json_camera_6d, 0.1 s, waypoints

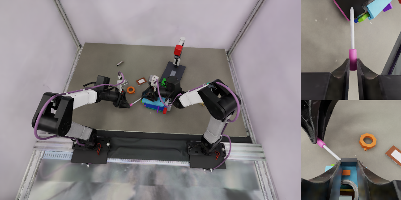R -36 -34 908, -95 -9 30, 22 -87 45, 26. L -130 29 911, 80 16 58, 49 39 -78, 13. Camera 869, 2 -49 -87
{"right": {"position": [-0.036, -0.034, 0.908], "rotation": [-0.220, -0.490, -0.844, 0.222, -0.867, 0.445], "gripper": 0.026}, "left": {"position": [-0.130, 0.029, 0.911], "rotation": [0.349, -0.907, -0.236, 0.491, 0.391, -0.779], "gripper": 0.013}}

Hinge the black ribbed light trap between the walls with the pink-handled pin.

{"right": {"position": [-0.036, -0.034, 0.908], "rotation": [-0.225, -0.495, -0.839, 0.229, -0.864, 0.449], "gripper": 0.037}, "left": {"position": [-0.130, 0.029, 0.911], "rotation": [0.349, -0.907, -0.236, 0.491, 0.391, -0.779], "gripper": 0.000}}
